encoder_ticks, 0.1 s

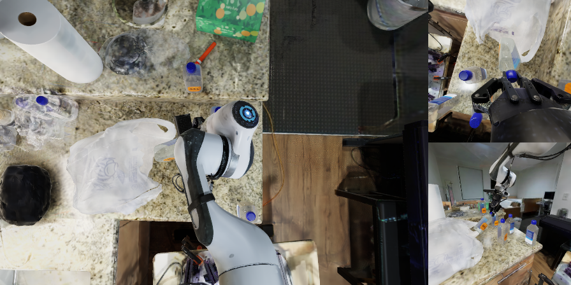R joints 4 6 -1 -117 27 118 72, 554 113 183, -6 39 -92, 99 13 -1, 31. Camera 449 68 1091, 11 -3 -99, -9 -100 2
2090,2112,2033,717,2355,3390,2863,31

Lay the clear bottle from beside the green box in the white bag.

2091,2093,2034,693,2366,3396,2863,0
